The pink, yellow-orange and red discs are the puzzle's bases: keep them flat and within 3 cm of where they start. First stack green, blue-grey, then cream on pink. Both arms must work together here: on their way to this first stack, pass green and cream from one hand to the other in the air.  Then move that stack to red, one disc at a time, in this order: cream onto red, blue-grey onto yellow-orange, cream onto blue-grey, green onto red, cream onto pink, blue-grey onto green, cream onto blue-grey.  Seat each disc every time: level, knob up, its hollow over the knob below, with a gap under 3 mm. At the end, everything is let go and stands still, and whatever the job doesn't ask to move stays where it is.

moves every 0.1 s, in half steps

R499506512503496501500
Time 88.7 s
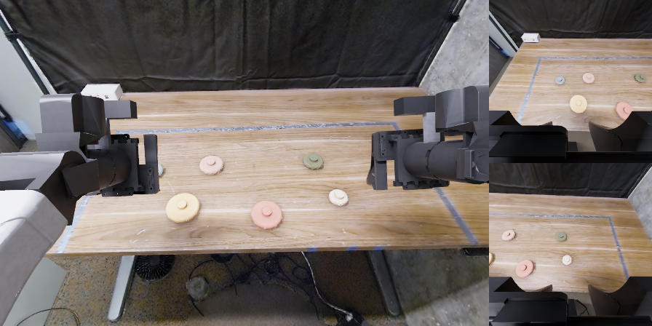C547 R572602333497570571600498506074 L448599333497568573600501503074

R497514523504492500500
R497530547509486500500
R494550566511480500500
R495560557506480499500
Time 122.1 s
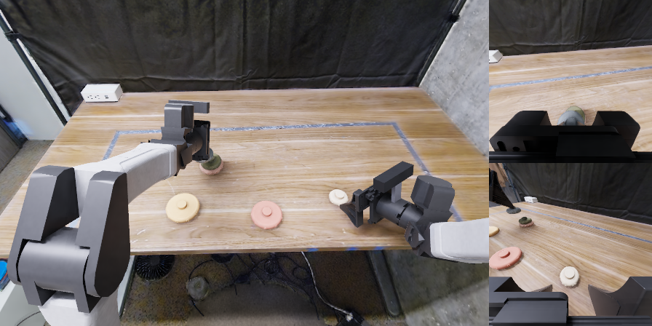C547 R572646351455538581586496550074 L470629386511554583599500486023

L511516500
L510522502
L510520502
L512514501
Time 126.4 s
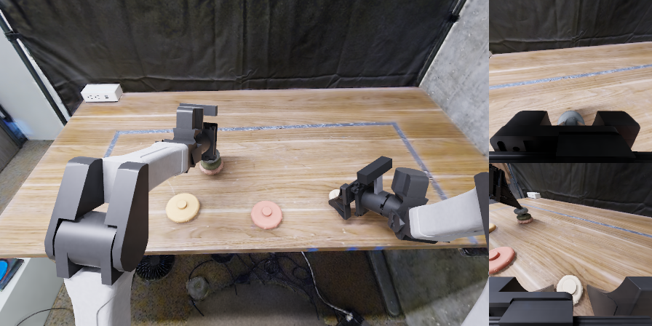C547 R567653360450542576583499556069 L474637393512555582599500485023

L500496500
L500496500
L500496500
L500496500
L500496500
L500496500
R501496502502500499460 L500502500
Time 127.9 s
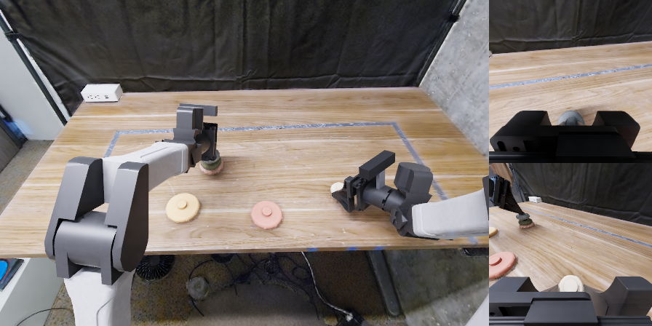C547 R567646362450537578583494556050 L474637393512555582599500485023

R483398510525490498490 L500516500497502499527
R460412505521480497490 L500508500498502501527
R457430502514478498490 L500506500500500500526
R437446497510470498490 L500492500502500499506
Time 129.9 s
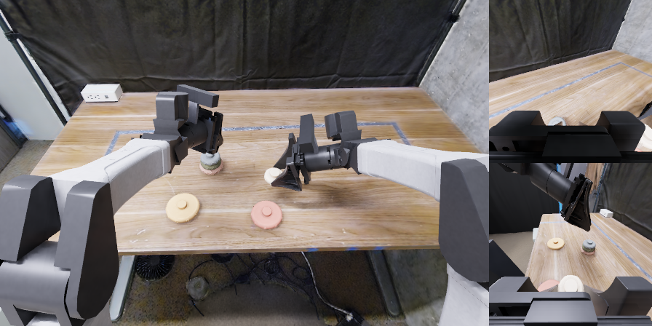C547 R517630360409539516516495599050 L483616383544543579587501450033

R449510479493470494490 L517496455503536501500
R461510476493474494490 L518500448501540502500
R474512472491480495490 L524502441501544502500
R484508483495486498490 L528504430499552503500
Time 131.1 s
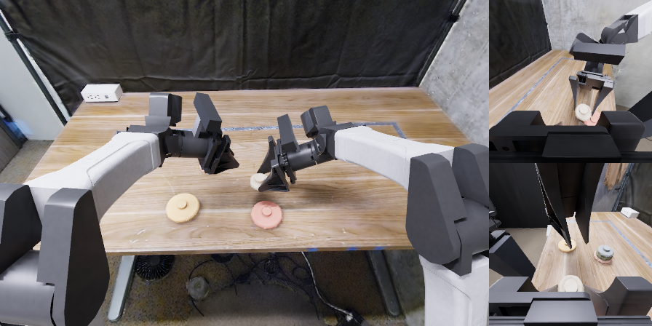C547 R509631356409542500499499600050 L496613360585541533534506406033

L526514455497538499500
L525532463493534499500
L527536468493534499500
L526532471493528499500
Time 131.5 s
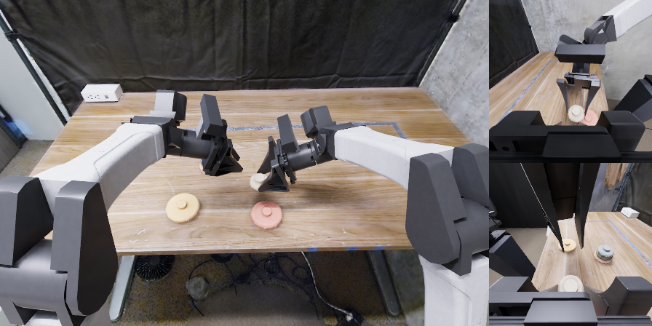C547 R509631356409542500499499600050 L499614357589541520519506402033

L521526479495520498500
L517522488497512497500
L514520498497508497500
L513522505497506497500
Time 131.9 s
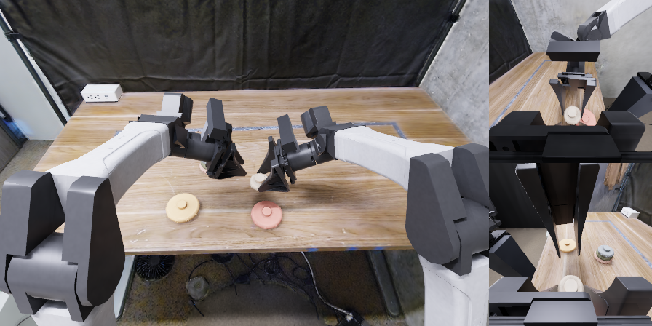C547 R509631356409542500499499600050 L501616356590541515514506401033

L514522507497506497500
L510518502497504497500
L508514499
L505510498
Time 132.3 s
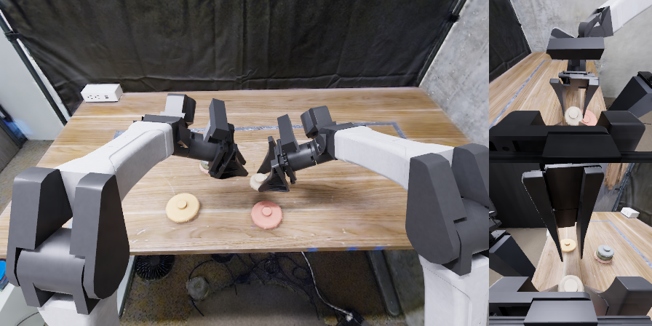C547 R509631356409542500499499600050 L502617357590541514513505401033

L505510498
L505510498
L505510498
L504510498
L504510498
L503508501
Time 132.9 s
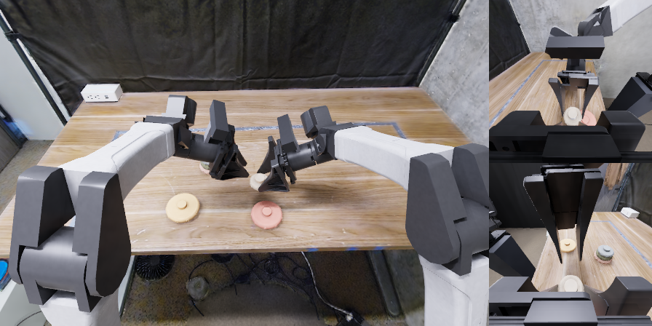C547 R509631356409542500499499600050 L503618356590541513512504401033

hold
hold
hold
hold
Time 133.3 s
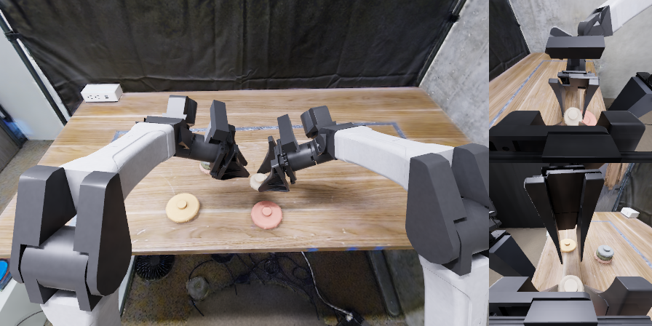C547 R509631356409542500499499600050 L503618357591540513512504401033

L505510498498502501500
L512518497496504502500
L521528497495506502500
L525528498495506502500
L522518501496506502500
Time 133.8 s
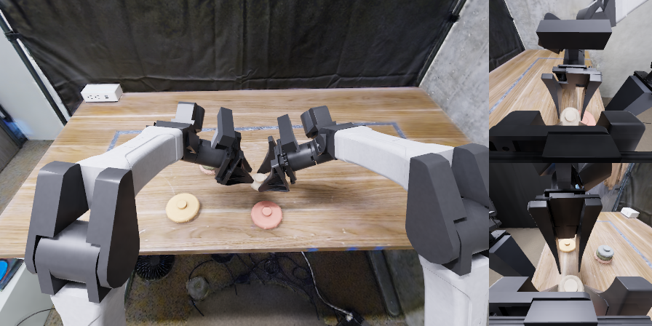C547 R509631356409542500499499600050 L506624355591542508509500400033

L518506505
L515496509502502499500
L514496507502502499500
L512496508
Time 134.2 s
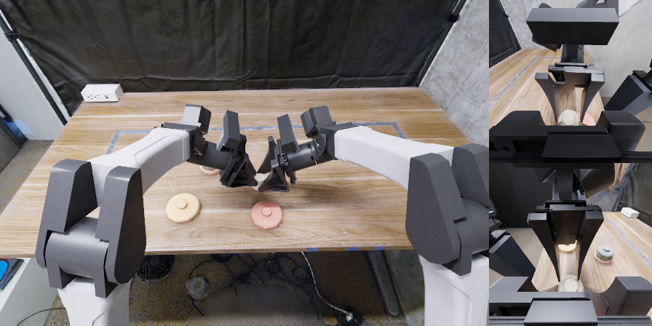C547 R509631356409542500499499600050 L509626355591542506507500400033

L515498509500502500500
L515496509500502500500
L517498508
L512498501
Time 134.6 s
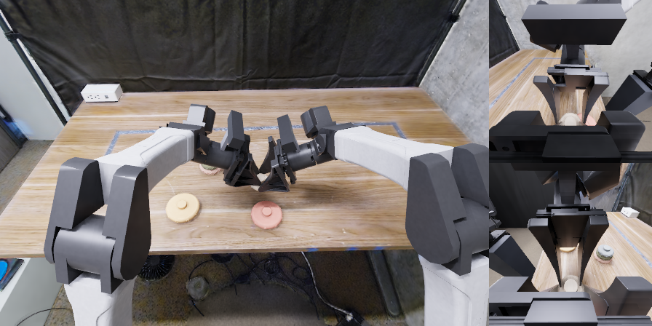C547 R509632356409542500499499600050 L511626356591541505505501400033

L505496502
L503496503
L501496502
L501496502
L501496502
L501496502
hold
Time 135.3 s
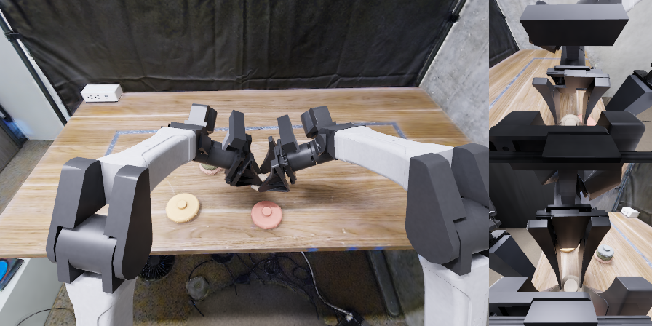C547 R509632356409542500499499600050 L512626356591541505505500400033

hold
hold
hold
hold
L497506499499502503500
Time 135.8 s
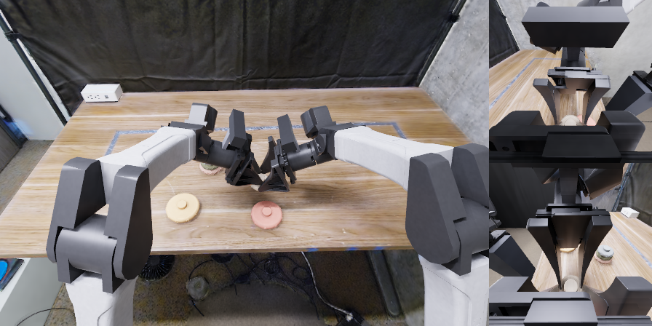C547 R509632356409542500499499600050 L512626356591541505505500400033

L498510501
L498510501498502501467
L499510498501500502467
L499508498501500502477
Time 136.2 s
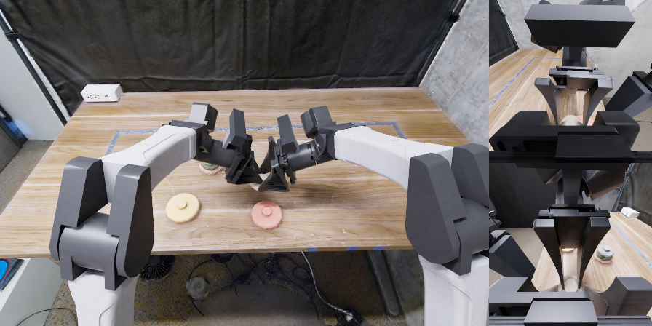C547 R509632356409542500499499600050 L512626357591542504505499400023

L498508496501502502478
L498508496501502502478
L498508496
R500498500500500500525 L498504496
R500500500500500500525 L498498496503500501490
R500500500500500500524
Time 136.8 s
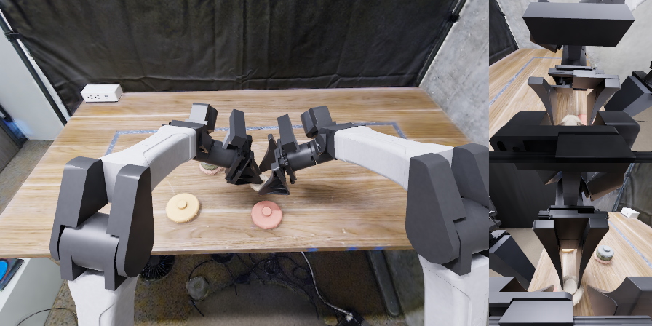C547 R509631356409541500499499600072 L512626356591542504505498400023

R500500500500500500505
R518502501
R535502500
R562502492499502498500 L489484500
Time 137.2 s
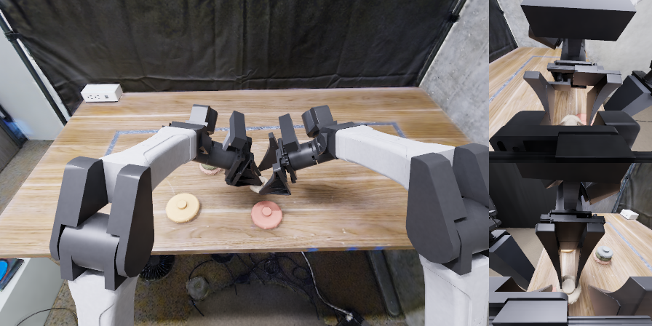C547 R510631357409541500499498600074 L511627356591542503505497400023

R586502486497506497500 L481470502
R586502477496508495500 L477464504
R583496456496512495500 L468456508505494498490
R579488441496516495500 L457446517507486497490
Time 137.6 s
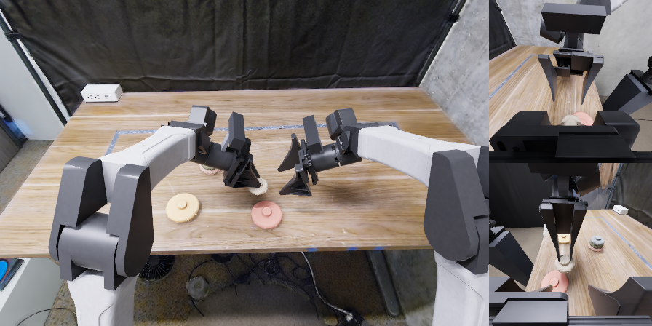C547 R524632356409542505506499600074 L510627355590543503505497400023

R579484436498520496500 L449442523507478497490
R556484458501516497500 L462446517507482497490
R560488469502518495500 L470458520505478498490
R564492467502522495500 L474470525505472498490
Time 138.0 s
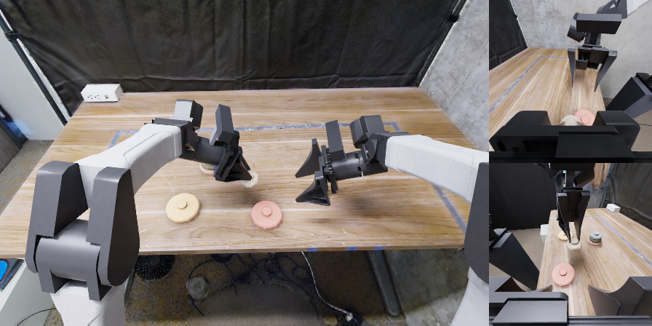C547 R533629349410542513514499599074 L504623357590543511513498401023

R577498452499526492500 L469478529503466497490
R566498462499522492500 L470474531505470498490
R567494468500524491500 L469464543507468497490
R569498463499524492500 L467460543510466498490
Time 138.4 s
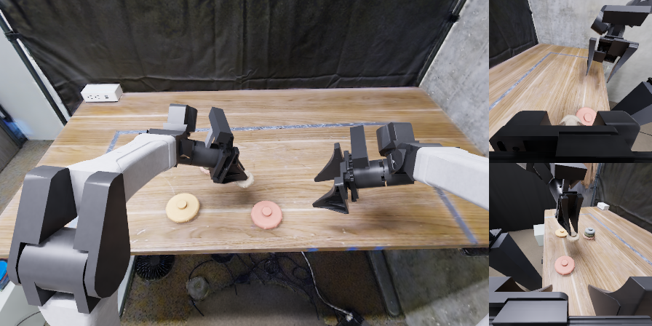C547 R543627344412543523524498597074 L501624359587544522526497404023

R579504447494528492500 L466464542509462496490
R567504459494524492500 L472466535509468496490
R565506455494524492500 L467466539509466496490
R567508448492524493500 L464466542509462496490
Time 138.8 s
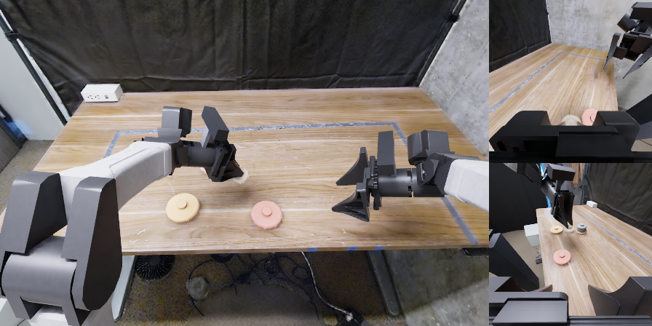C547 R554625339417543534536496593074 L498624362583544535540497408023

R564512443490524491500 L462466541509460496490
R561510451490522491500 L455464546509454496490
R546514455490516493500 L451462553509448496490
R527518462489510494500 L446460555511442495490
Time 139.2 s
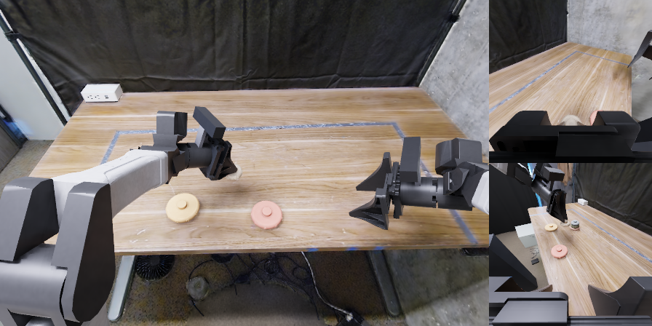C547 R563624335421544543546496589074 L493625366574545550557498418023

R515522465489506496500 L442460557511438495490
R505520472489502496500 L440460557511436495490
R504520474491502495500 L440460557511436495490
R505518476491502495500 L439460556511436495490
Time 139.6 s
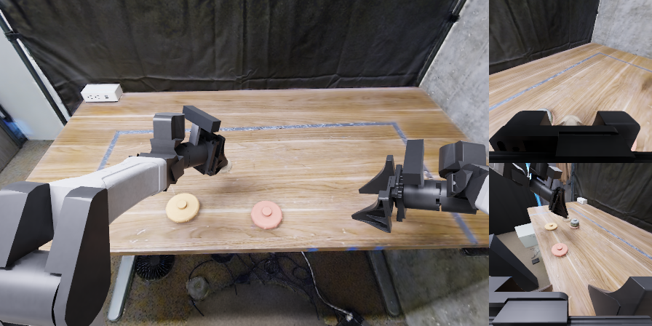C547 R564624334422545543547497588074 L486625373556545569578499437023

R505516476491502495500 L442460552511436495490
R504514479492502497500 L441462550513436494490
R503510488 L443464549513436494490
R502506495 L452476545511444495490
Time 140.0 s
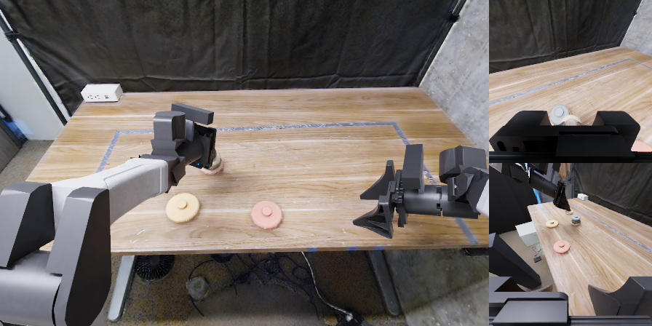C547 R564626331423548542548500588074 L477624379533544584593501463023

L460486542511452495490
L466494537508460494490
L472502535506468495490
L483508530505478496490
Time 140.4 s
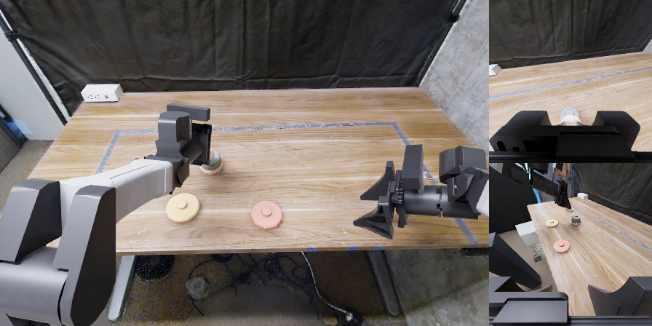C547 R564626331423548542548500588074 L473625382518543589598502480023

L492506526506486495490
L498502525508492494490
L500498524508494494490
L502502523508496494490
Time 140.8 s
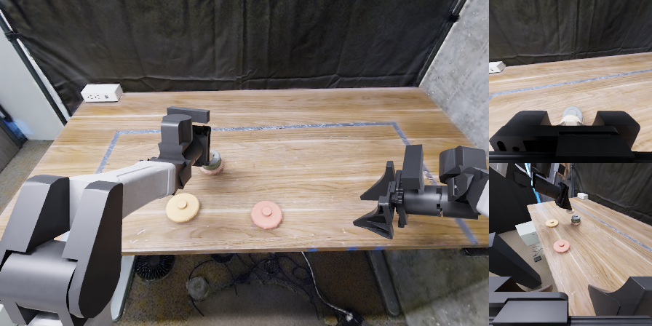C547 R564626331423548542548500588074 L472627384514542590599502483023

L502502519506496495490
L503498516505498496490
L504494514505498496490
L504492514505498496490
L504492514505498496490
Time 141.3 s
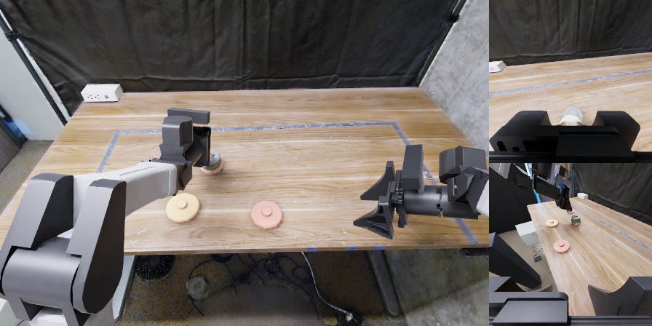C547 R564626331423548542548500588074 L471628384513542590599502484023

L504492514505498496490
L503492512505500496490
L502490510
L501488508
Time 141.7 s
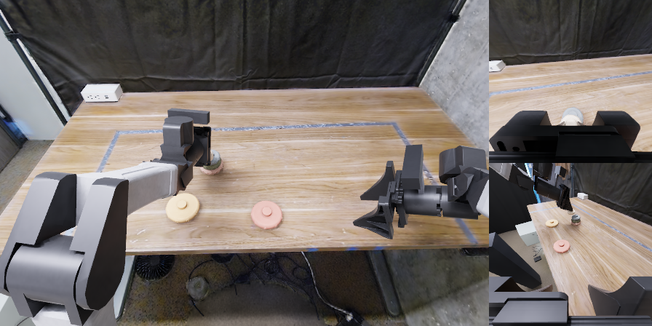C547 R564626331423548542548500588074 L472628385513541590599501485023

L501490506
L499494503
hold
L499504498
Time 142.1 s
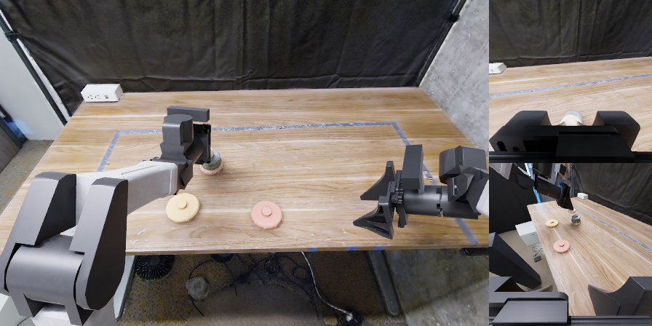C547 R564626331423548542548499588074 L472627386514539591599501485023

L499504498
L499504498
L499504498
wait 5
L504506509
L506508519
L506508519
L506506517
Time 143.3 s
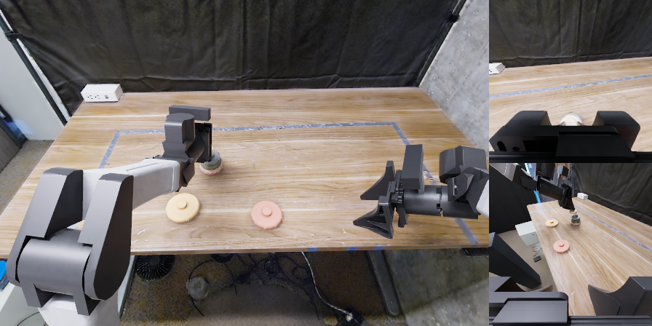C547 R564626331423548542548499588074 L472628389514539591599501485023

L507506515
L507504516500500500490
L507506515
L507510510
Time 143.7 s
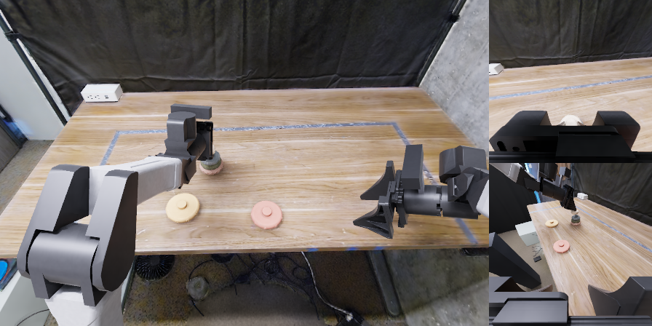C547 R564626331423548542548499588074 L473629392514539591599501485023

L508514507
L508516507
L507510506
L504500505
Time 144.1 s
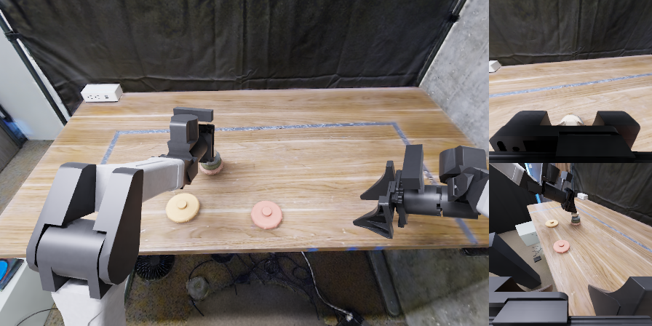C547 R564626331423548542548499588074 L473632392514541590599501485023

L504492505
L504492505
L503492503
L503492503
L503492503
L502492504
L502492504
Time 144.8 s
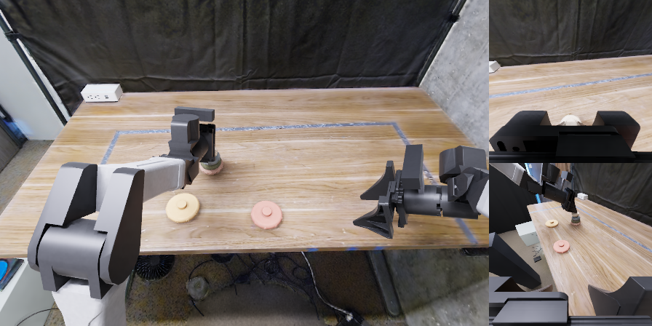C547 R564626331423548542548499588074 L474632392514540591599501484023

L499494503
L499496503
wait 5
L499508498496500502490
L499516498
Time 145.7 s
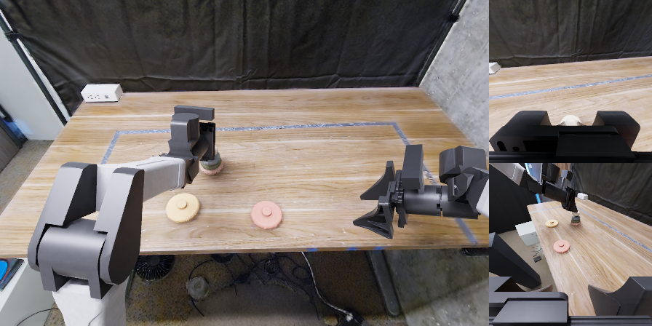C547 R564626331423548542548499588074 L474631393514539591599501484023

L499522498494500501490
L498532496492500501490
L498530496492500501490
L498524495494500501490
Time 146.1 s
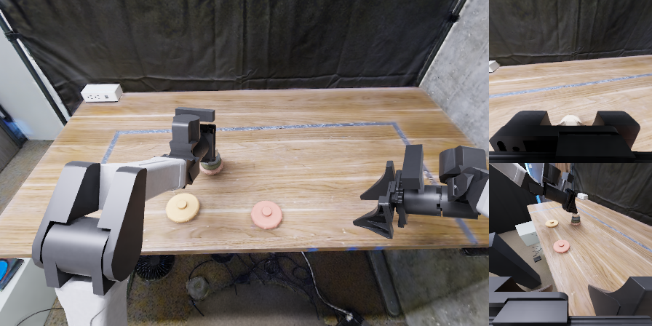C547 R564626331423548542548499588074 L474633393514540590599501484023

L499516494
L498516495
L498506495496500502519
L498498496498500501519
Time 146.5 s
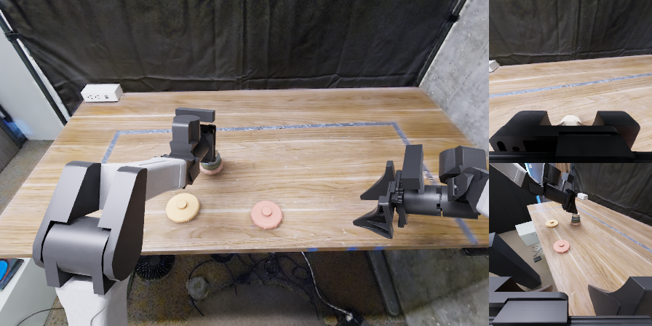C547 R564626331423548542548499588074 L474633393514540590599500484032

L498490496500500500529
L498482496502500499511
L498466496504500500506
L498448496508500499500
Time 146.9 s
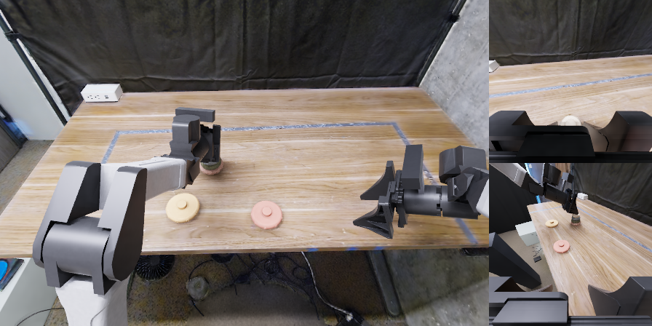C547 R564626331423548542548499588074 L474633393514540590599500484051

L498450496508500499500
L498450496508500499500
L498458496506500499500
L498466496
